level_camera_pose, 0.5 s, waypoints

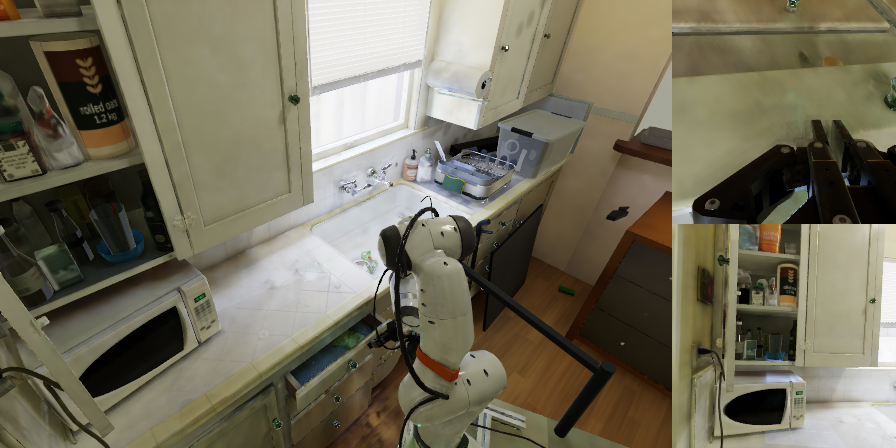R 134 1141 834, -60 79 14, -58 -31 -76, 12. Camera 1028, 0 58 82, 100 0 0
R534785458440579514442469424012

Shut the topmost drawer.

R521785474430567526443471423012
